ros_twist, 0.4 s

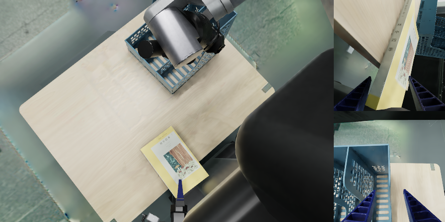R 346 -240 283, 3 -64 -76, -100 -5 0, 49. L 63 118 8, 71 -59 -38, 29 -24 92, 66. Camera 170 86 978, 13 -11 -99, -65 -76 0

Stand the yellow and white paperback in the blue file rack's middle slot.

right_twist: {linear: {x: -0.012, y: 0.016, z: 0.002}, angular: {x: 0.15, y: 0.01, z: -0.01}}
right_gripper: {position: 0.050}
left_twist: {linear: {x: 0.000, y: 0.000, z: 0.000}, angular: {x: -0.02, y: -0.02, z: 0.00}}
left_gripper: {position: 0.024}
